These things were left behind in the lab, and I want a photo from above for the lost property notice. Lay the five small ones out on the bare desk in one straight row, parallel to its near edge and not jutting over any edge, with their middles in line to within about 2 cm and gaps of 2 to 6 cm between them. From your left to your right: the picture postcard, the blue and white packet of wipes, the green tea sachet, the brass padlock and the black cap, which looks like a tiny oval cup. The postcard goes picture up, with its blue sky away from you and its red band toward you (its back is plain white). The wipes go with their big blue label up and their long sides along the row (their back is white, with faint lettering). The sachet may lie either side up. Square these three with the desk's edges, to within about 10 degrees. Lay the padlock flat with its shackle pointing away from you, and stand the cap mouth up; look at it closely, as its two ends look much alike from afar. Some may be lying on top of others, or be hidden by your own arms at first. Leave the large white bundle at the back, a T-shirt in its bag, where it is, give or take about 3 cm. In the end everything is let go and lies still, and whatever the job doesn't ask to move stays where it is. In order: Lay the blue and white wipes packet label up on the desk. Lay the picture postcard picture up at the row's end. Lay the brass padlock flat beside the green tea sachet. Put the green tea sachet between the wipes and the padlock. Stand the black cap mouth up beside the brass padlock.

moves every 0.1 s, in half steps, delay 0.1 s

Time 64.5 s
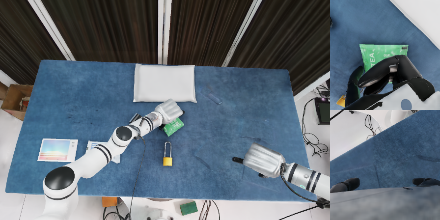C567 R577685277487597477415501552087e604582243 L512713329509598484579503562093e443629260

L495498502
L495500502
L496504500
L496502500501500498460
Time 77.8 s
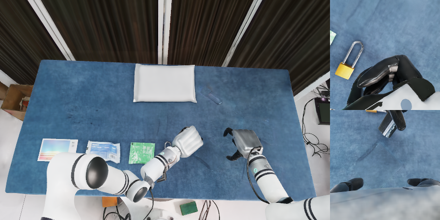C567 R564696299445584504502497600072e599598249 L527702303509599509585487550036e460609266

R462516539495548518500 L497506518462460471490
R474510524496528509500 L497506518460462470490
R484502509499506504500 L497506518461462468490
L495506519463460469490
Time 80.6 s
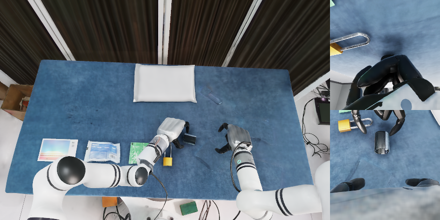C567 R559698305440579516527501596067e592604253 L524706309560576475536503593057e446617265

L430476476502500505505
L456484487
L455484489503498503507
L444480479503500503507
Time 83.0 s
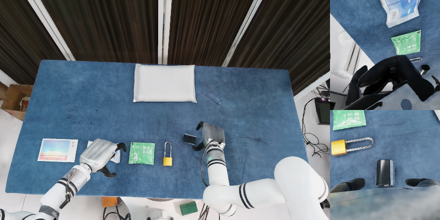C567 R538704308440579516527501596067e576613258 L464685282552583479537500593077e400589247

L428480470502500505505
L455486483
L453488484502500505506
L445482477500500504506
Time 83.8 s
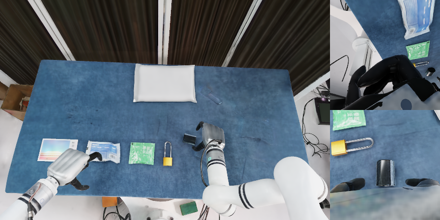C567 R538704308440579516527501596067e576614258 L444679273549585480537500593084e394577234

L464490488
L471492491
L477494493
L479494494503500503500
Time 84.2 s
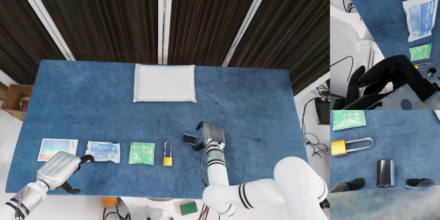C567 R538704308440579516527501596067e576614258 L439677271548585480537501593086e393574231

L482494495
L485494494
L485494494
L482494495
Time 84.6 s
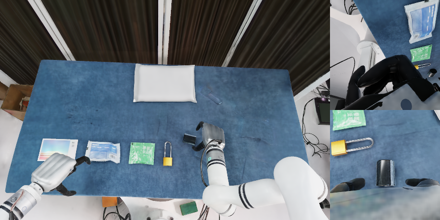C567 R538704308440579516527501596067e576614258 L436676270548586481537500593086e393573230

L488496498
L494498500
hold
hold
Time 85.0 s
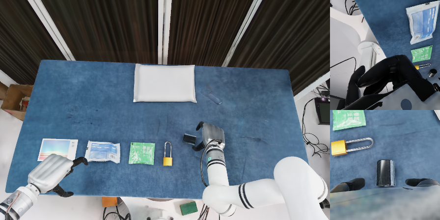C567 R538704308440579516527501596067e576614258 L434676269547586481537500593086e393572229

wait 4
R496514500
R491526501
R489528500
R494524500
R496520499
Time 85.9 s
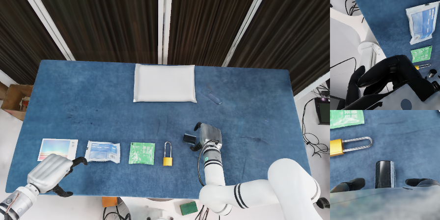C567 R536707309441579516527501596067e574617257 L434676269547586481537500593086e393572229

R497516497
R497516497
R498516499
R498518499
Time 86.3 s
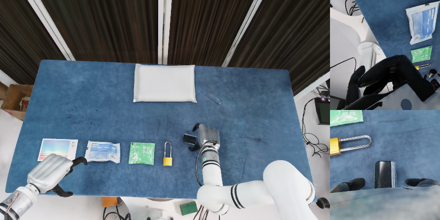C567 R535710309441579516527501596067e573619257 L434676269547586481537500593086e393572229

R498514499
R499508497500500500460
R501504498500500500460
R503502499500502500462
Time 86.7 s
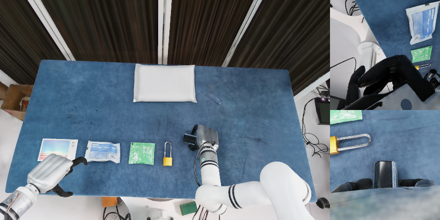C567 R534712309441579516527501596038e572621256 L434676269547586481537500593086e393572229

R503502499500502500469
R503502499500500500469
R503502499499500502469
hold
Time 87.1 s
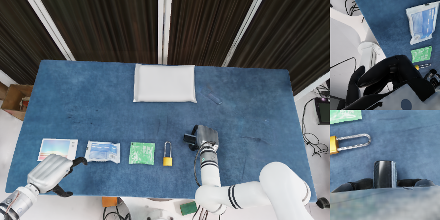C567 R535712309440579516528501596036e572621256 L434676269547586481537500593086e393572229

hold
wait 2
R499478497503494497490
R498456495508490497490
R493456495524472494490
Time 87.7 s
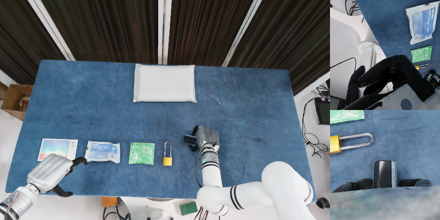C567 R535710308441579516525500597036e573620256 L434676269547586481537500593087e393572229

R492472493536456490490
R496494481534450483490
R494498481532452478490
R495496485530454471490
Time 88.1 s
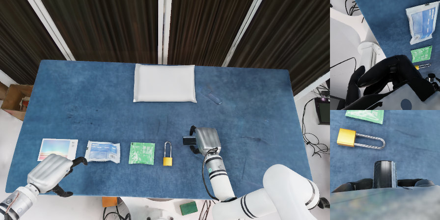C567 R533705306443581516495477597036e575622255 L434676269547586481537500593087e393572229

R492496486529454468490
R492494488530454466490
R489492489529456464490
R487492489529458462490
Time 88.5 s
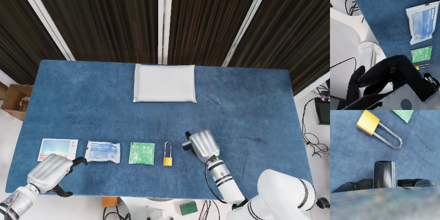C567 R532704303458589517458465583036e574624254 L434676269547586481537500593087e393572229

R487490489530460460490
R487492489530462460490
R485492488532464461490
R485492488534466462490
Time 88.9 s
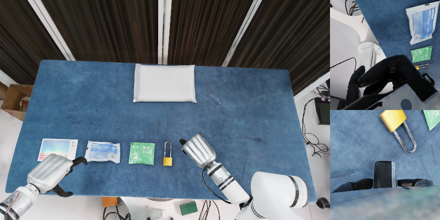C567 R531703301480594528427467560036e570624255 L434676269547586481537500593087e393572229

R484492485534466462490
R485494488536468462490
R485494488538468463490
R485494488541470464490e500520489
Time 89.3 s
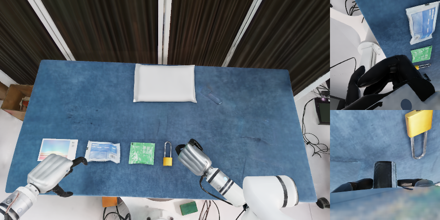C567 R530702298499587550408480534036e566626255 L434676269547586481537500593087e393572229

R485494488543470467490e507522488
R492504488539476470490
R492510488537476471490
R491520490521484484490
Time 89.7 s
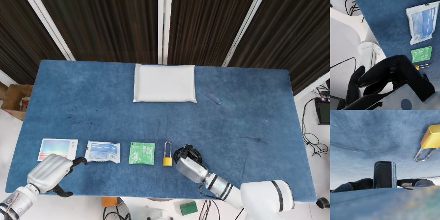C567 R528702297507569572401496514036e566630252 L434676269547586481537500593087e393572229

R493528495508494497490e523526479
R494518498e522514487
R499504502
R499496504502500501533
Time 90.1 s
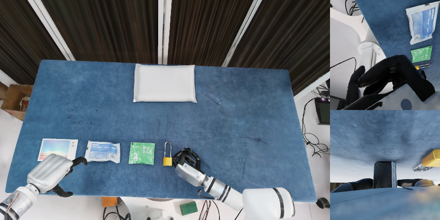C567 R527706295507562578400502507036e568635249 L434676269547586481537500593087e393572229

R497496501500500500533
R497496501500500500524
R497496501500498500507
R497498501502498501505
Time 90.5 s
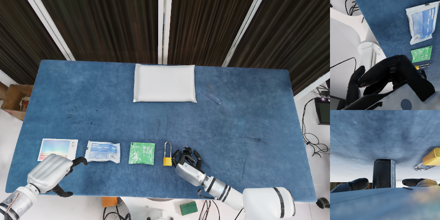C567 R527706295507562578400502507056e568635249 L434676269547586481537500593087e393572229

hold
hold
hold
hold
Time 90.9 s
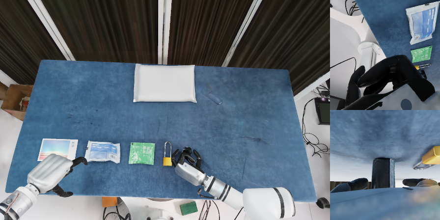C567 R527706295506561579400502507057e568634249 L434676269547586481537500593087e393572229

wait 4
R501474498
R501448498
R521438495485506505507
R543442489471512508507
R568456483459518512510e546416530
